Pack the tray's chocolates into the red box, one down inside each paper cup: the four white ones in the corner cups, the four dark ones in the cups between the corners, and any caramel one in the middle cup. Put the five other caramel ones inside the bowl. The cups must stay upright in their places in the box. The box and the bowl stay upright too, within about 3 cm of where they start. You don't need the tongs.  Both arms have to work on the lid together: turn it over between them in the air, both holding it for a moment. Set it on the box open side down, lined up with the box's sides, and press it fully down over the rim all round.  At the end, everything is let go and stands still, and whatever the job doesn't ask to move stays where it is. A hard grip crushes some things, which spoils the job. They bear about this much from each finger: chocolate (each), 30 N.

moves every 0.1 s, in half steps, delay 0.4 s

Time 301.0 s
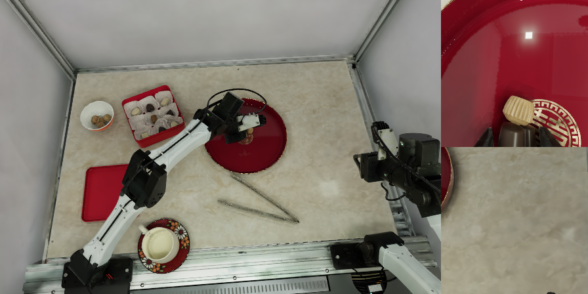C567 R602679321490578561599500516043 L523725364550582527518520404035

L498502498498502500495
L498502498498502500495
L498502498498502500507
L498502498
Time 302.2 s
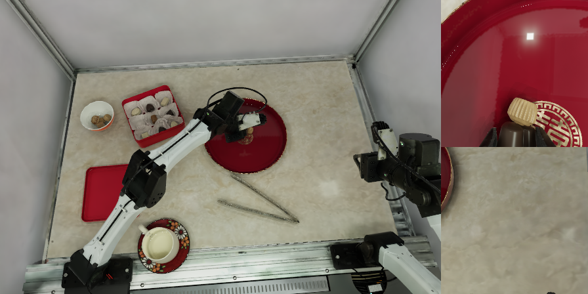C567 R602679321490578561599500516043 L524724364551582527518521404030

hold
hold
hold
hold
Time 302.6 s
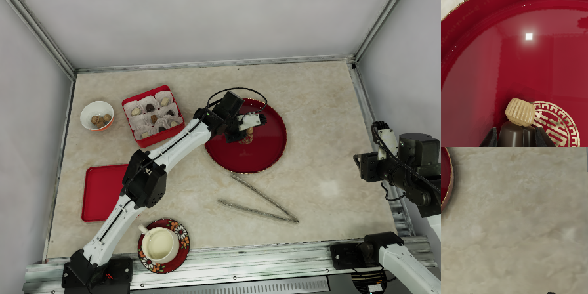C567 R602679321490578561599500516043 L524724364551582527517520404030

hold
L496476498
L492450495
L478414498502496500500
L468376506506496496500
L445354518511492493500
L450358523515492491500
L431356535517488491500
L421382535514488495500
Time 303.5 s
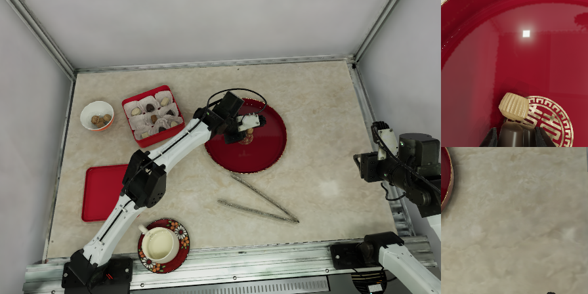C567 R602679321490578561599500516043 L522725362549584523516517403030

L412408530510488503500
L408424526508490507500
L404426525505490510500
L400426521505492514500
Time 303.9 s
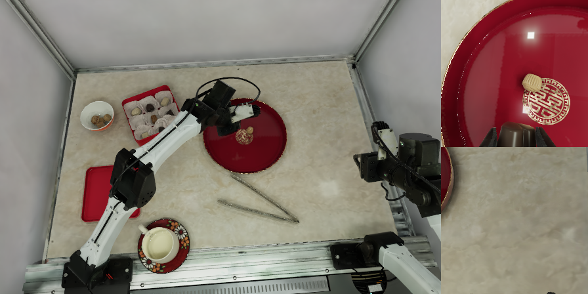C567 R602679321490578561599500516043 L515709366550581530521522405030

L400424519505492516500
L398418521507492517500
L394416523509490519500
L394424519509490519500
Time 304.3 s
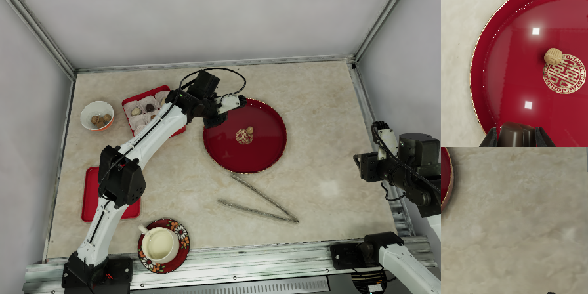C567 R602679321490578561599500516043 L502706369545584530524520405030

L389432514507490521500
L387436510504490522500
L389434508506490522500
L387434506506490522500
